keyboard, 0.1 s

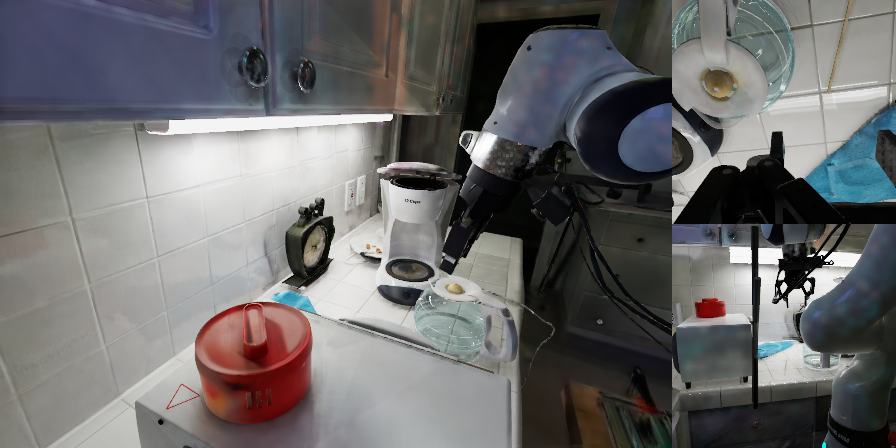R 208 242 503, -16 96 21, -61 7 -79, 60. Camera 492, 1 34 94, 100 -3 0

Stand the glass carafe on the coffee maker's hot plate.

> d12 f7 w5 e1 j1
